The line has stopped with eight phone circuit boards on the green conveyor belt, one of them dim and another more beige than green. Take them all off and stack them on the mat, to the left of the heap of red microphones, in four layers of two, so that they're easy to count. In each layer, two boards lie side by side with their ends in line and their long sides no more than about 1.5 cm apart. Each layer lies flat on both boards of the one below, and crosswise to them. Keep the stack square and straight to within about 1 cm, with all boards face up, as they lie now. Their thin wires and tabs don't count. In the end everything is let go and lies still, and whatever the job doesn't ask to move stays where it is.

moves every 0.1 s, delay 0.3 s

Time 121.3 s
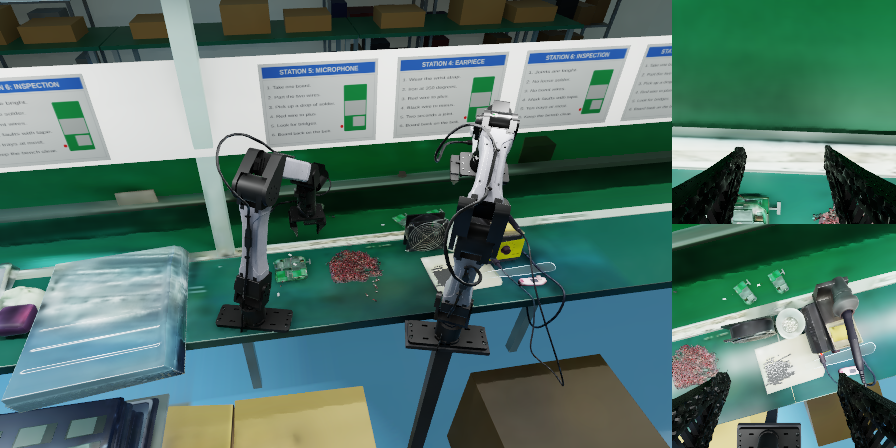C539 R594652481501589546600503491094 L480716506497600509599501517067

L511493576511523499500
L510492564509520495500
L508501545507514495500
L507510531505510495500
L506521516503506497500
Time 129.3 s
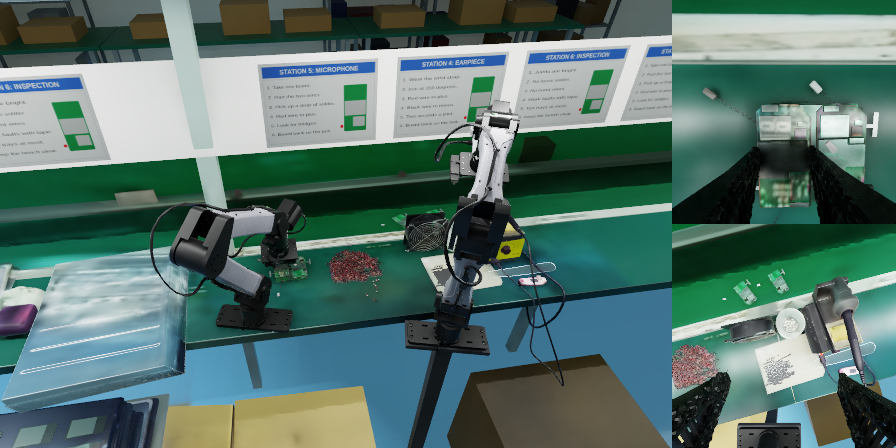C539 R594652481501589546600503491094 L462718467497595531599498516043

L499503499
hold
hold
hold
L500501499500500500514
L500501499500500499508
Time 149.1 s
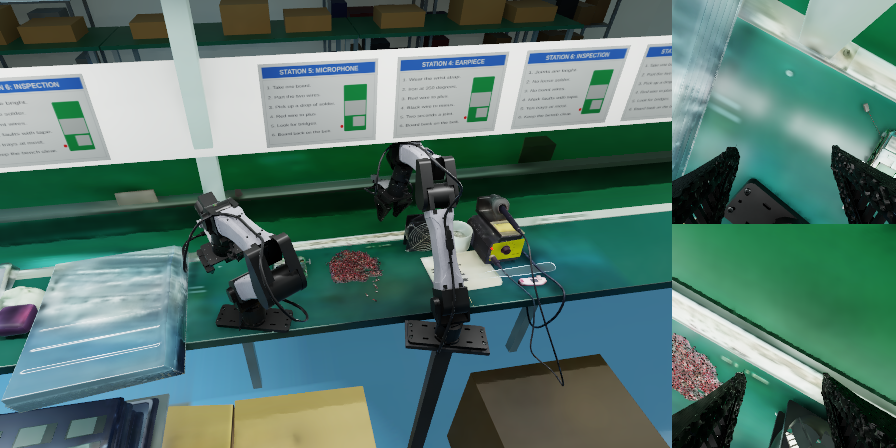C539 R549712522478597492580523556067 L426704454483595526580498559079

R580502550519503494500
R569507545518501494500
R559511539517500494500
R541520528512499494500
R529526521509499495500
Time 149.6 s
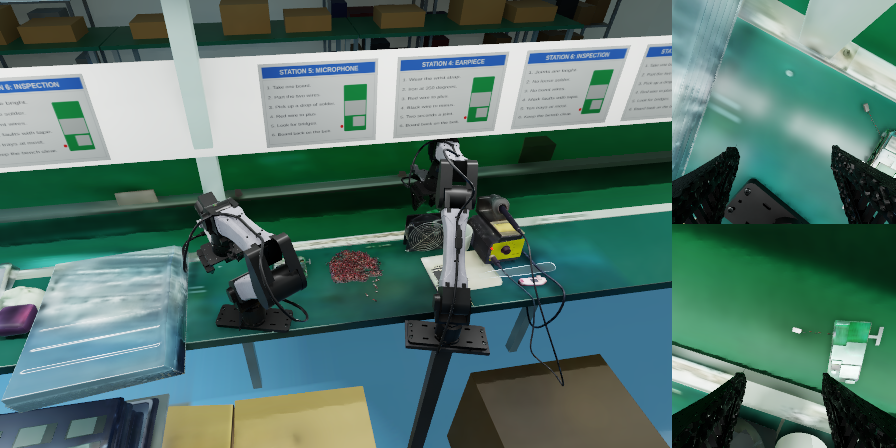C539 R580714538481597512589513544067 L426704454483595526580498559079

R517532510504499496500
R509537502
R506532498499499498500
R506526497498499498500
R506515500
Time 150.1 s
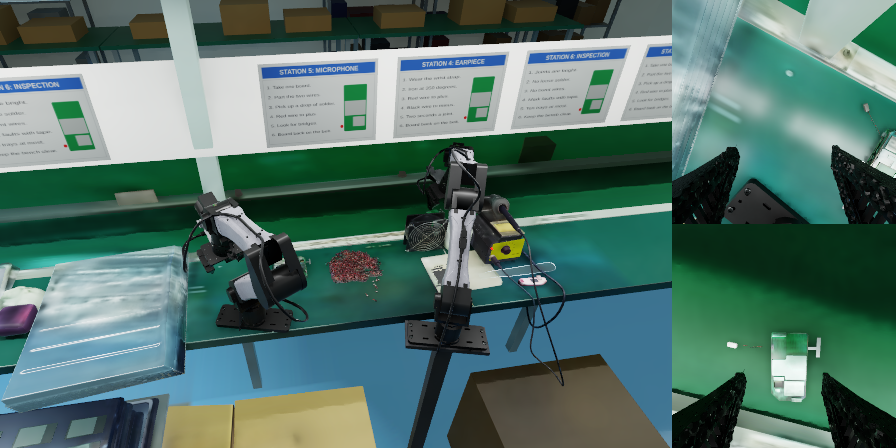C539 R593721546484596524590504543067 L426704454483595526580498559079

R505510500
R505508499
R505507499
R505508498
R504507498
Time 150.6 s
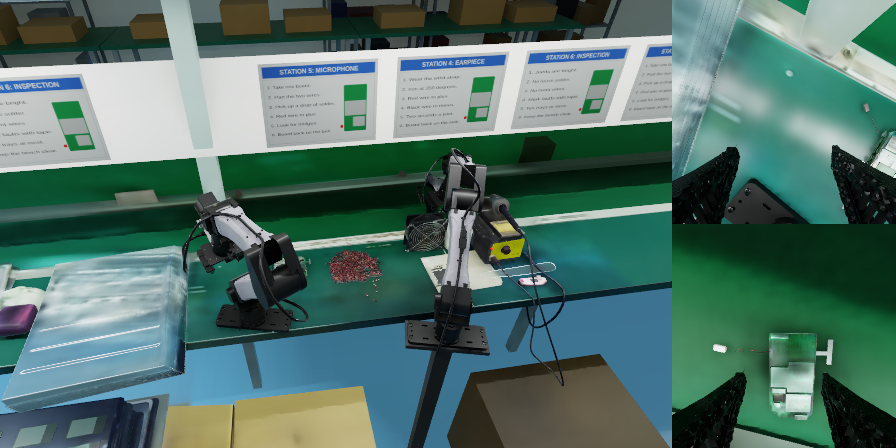C539 R593727545484596522590505543067 L426704454483595526580498559079

R504505498
R503503499
R503501499
R502500499
hold
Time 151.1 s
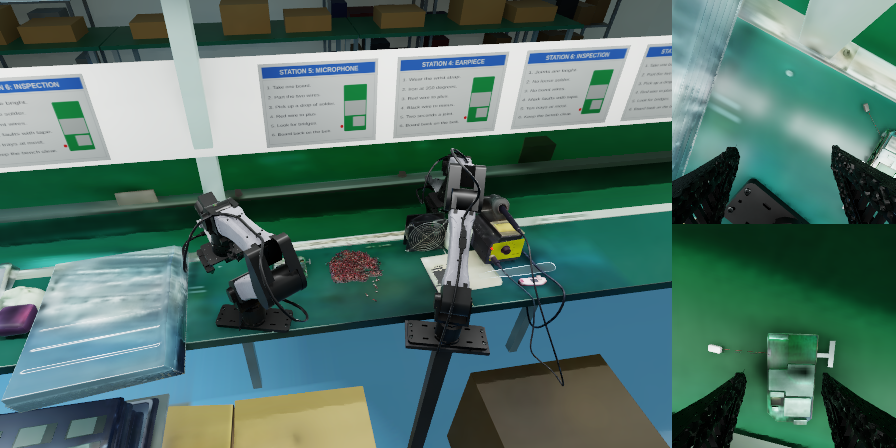C539 R593729545485596522590504544067 L426704454483595526580498559079

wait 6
R501502501
R502504502501501500500
R504507502
R504509501
R504508501
R503508501
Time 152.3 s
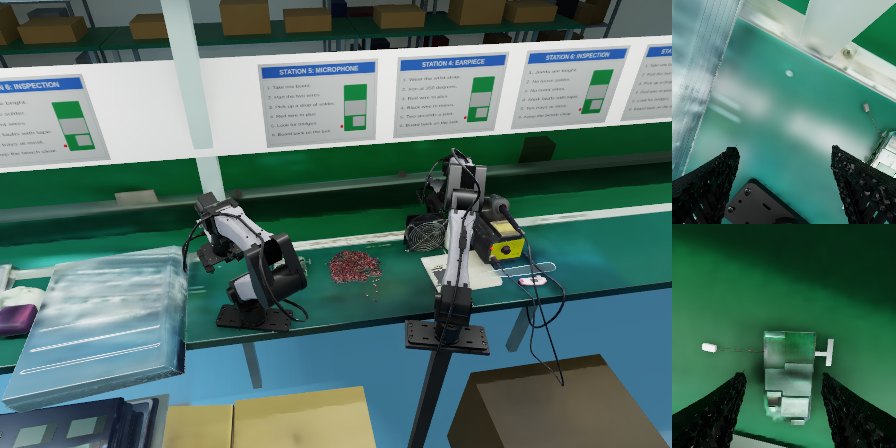C539 R594729545485597522590504544067 L426704454483595526580498559079

R501507500499501500485
R500507499499500500485
R500507498498500501475
R500507498498500501482
R499506497498500501490
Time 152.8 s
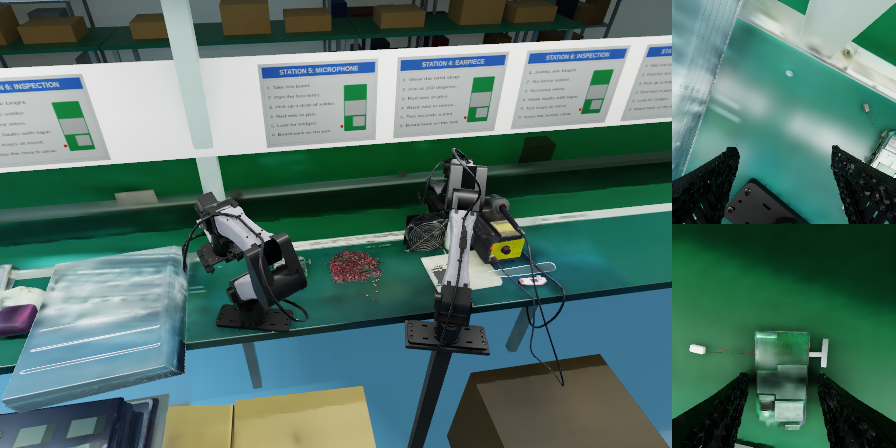C539 R596730546486596523590503543057 L426704454483595526580498559079

R499505496497500501493
R499500493496500501493
R498495491495500501493
R496484488494500501490
R494472486493499501490
R478461481491495501490
R462452478490491500490
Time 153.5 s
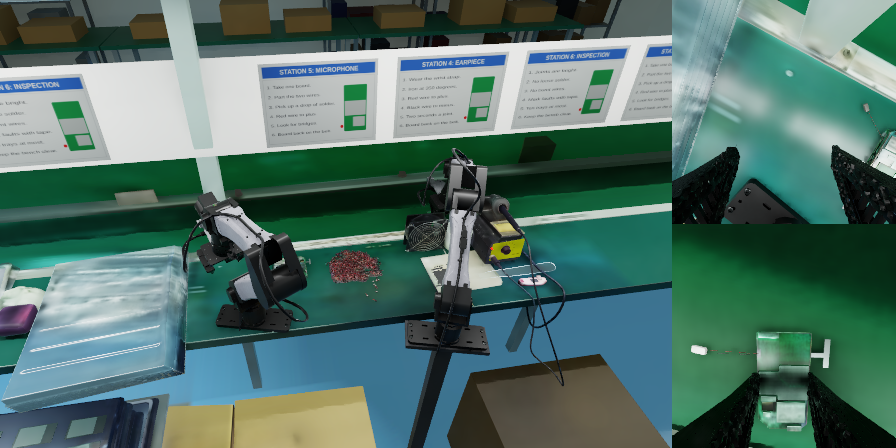C539 R595730545486596522590504543043 L426704454483595526580498559079

R440455469488485500490
R419455465488479500490
R408458461490476501490
R409458460492475501490
R413462456493475501490
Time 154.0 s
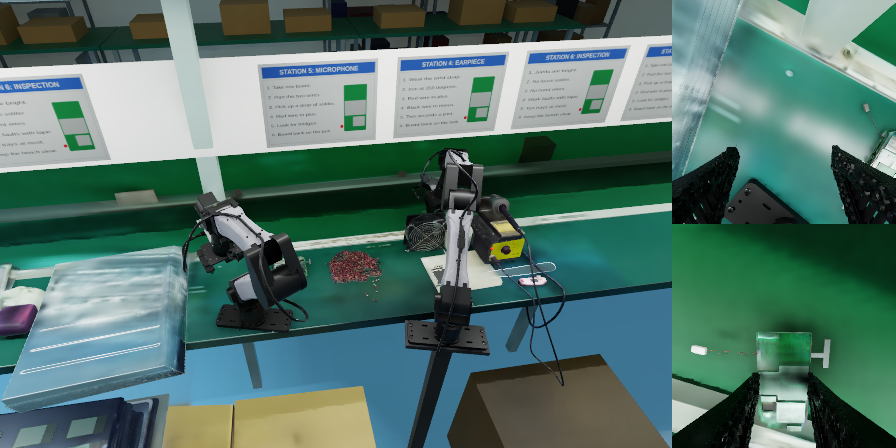C539 R586724539484598509587509549043 L426704454483595526580498559079

R417468452493476501490
R418473448493475502490
R418474447494475503490
R418472447496474504490
R417470447498474505490
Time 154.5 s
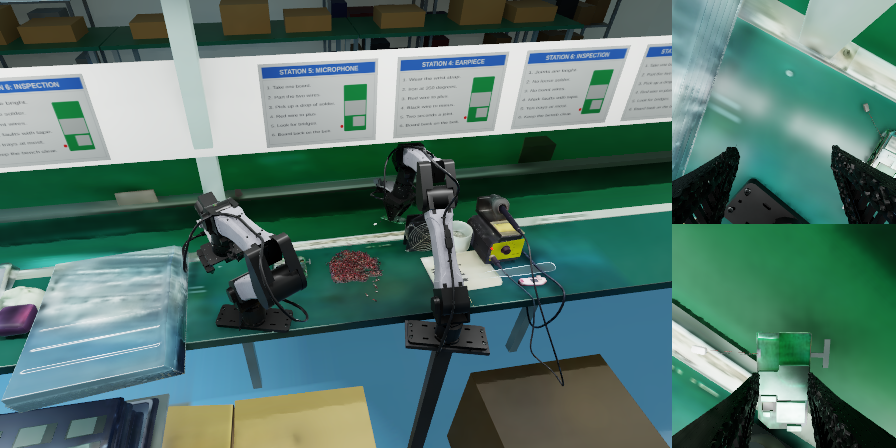C539 R549719527484598493565516574043 L426704454483595526580498559079

R416469447500473507490
R416469446501473509490
R416469446504474510490
R416468448506474512490
R415467452510475514490
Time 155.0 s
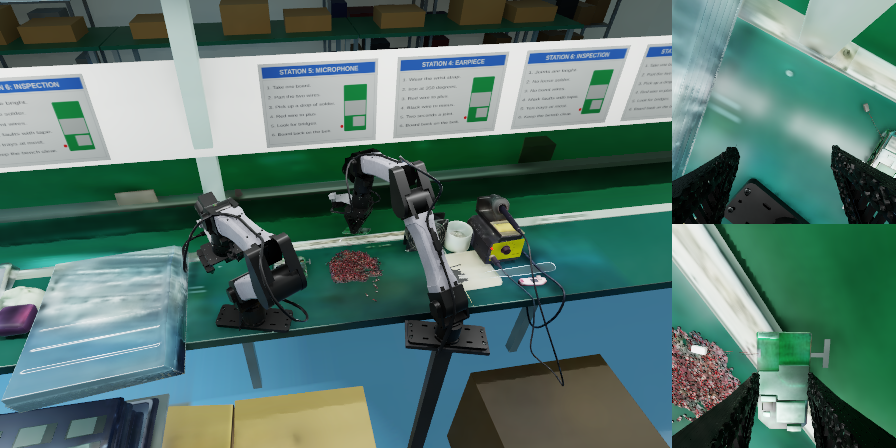C539 R515719511488598485535518592043 L426704454483595526580498559079

R414466455511475516490
R421466462512478516490
R427466468512481517490
R442472479510486516490
R455480486508490514490
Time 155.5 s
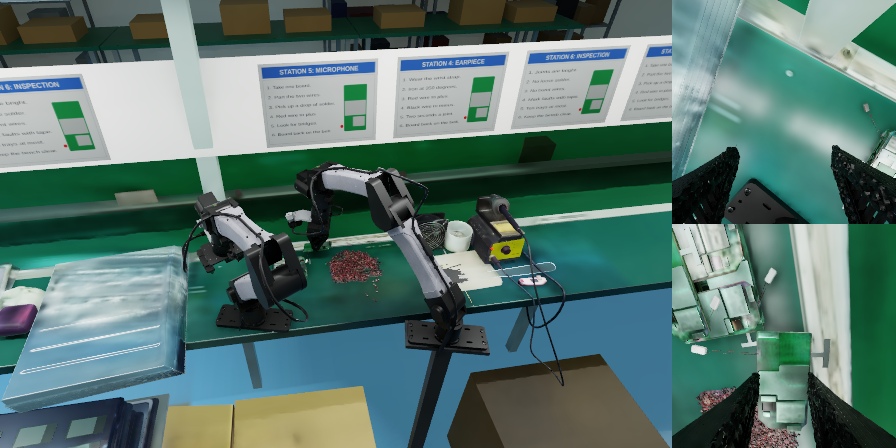C539 R483718490487598486500514599043 L426704454483595526580498559079

R471488492505494510490
R482495496503496508490
R491499495501498505490
R496501493499498503490
R494494494499498504490
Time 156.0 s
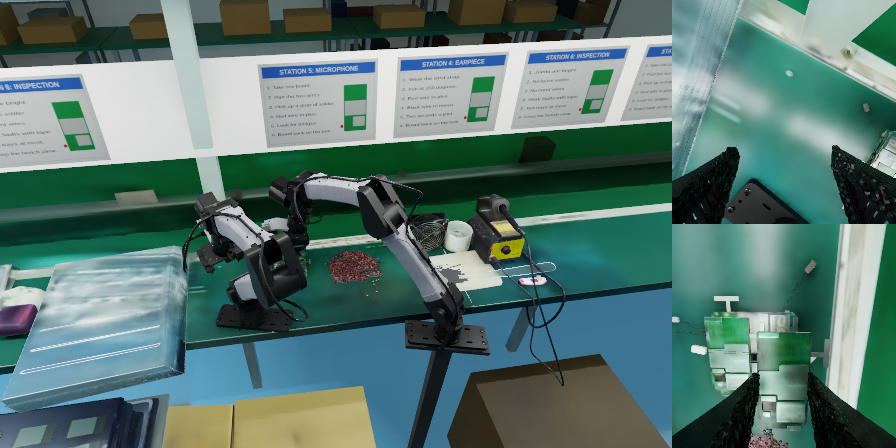C539 R466715482479597492483504598043 L426704454483595526580498559079

R493489496500498504490
R493488495500498504490
R493488495500498504490
R493488495500498504490
R493488495500499504490
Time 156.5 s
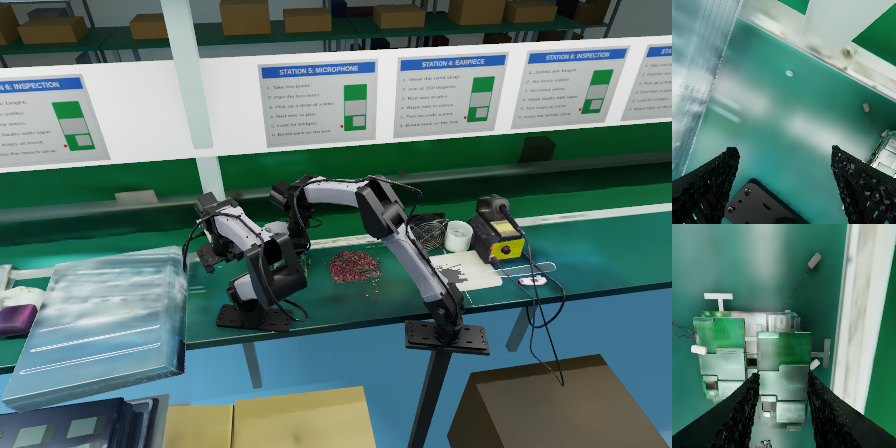C539 R466719482479597492483504598043 L426704454483595526580498559079

R494489495500499504490
R494489495499499504490
R495489496500499503490
R496489497
R497489498
R498491500
R500494500
R501499501
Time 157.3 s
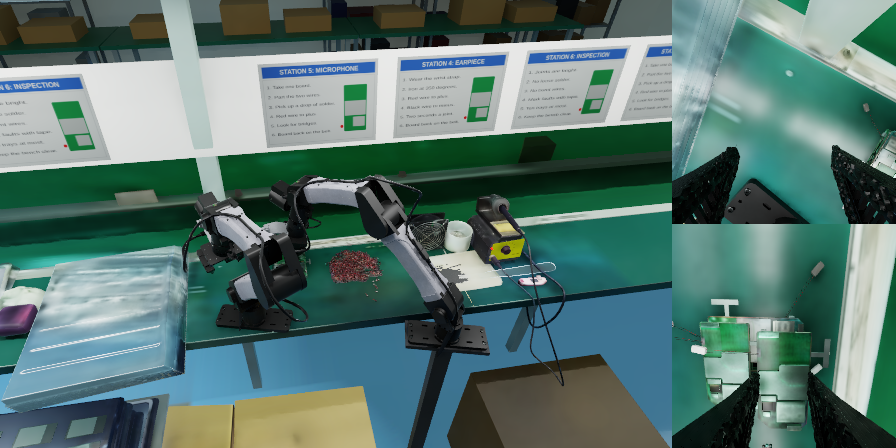C539 R465718481477597491482504598043 L426704454483595526580498559079

R501502501
R501502500
R501502501
R501502501
R501502501
R501502501
R501502501
R501502501
R501502500
R499504501500501500490
R498506501500502501490
R497509501
R497513501
R498515500
R499517500
